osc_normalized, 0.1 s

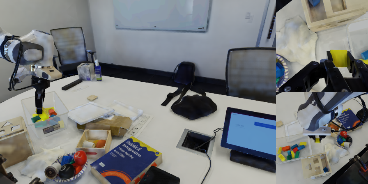R 463 208 203, -22 16 -96, 67 74 -2, 29. Camera 38 -536 631, 79 43 -44, 46 -89 -3

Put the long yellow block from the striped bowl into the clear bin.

[0.071, 0.125, -0.068, 0.037, 0.040, 0.066, 1.00]
